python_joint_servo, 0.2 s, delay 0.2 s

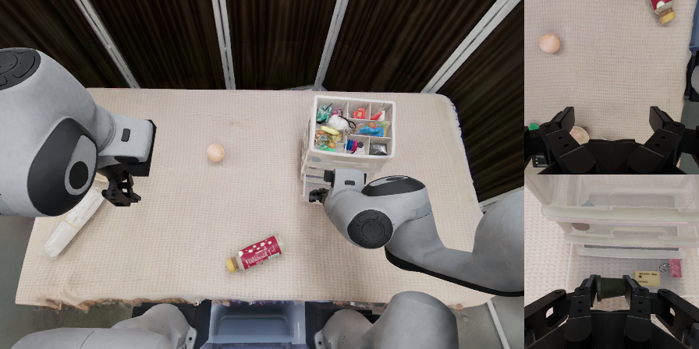R joints 70 -17 -77 -162 -121 167 66, 373 -197 96, 47 0 -88, -4 -100 -2, 31. L joints 1 -41 -1 -154 -1 113 45, 332 246 309, 1 0 -100, -100 -1 -1, 85. Camera 131 -19 860, 36 1 -93, 2 -100 -1
right.servo_j([1.228, -0.296, -1.349, -2.831, -2.114, 2.910, 1.149])
right.gripper.move(0.031)
left.servo_j([0.013, -0.717, -0.011, -2.681, -0.012, 1.975, 0.778])
left.gripper.move(0.085)

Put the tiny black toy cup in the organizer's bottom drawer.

right.servo_j([1.781, -0.368, -1.882, -2.740, -2.221, 2.779, 1.247])
right.gripper.move(0.000)
